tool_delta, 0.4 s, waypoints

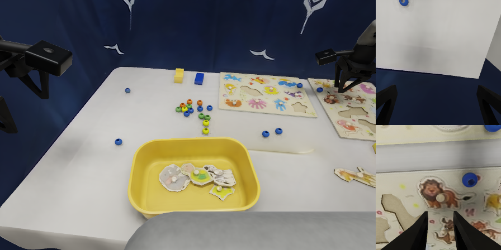R 477 335 490, 0 100 -1, 19 0 98, 29. L -279 210 243, 0 100 -4, 0 -4 -100, 90. Base. Camera 390, 0 72 70, 100 0 0

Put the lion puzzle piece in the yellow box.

R501499534500501500502 L500500500500500500500 B500500500
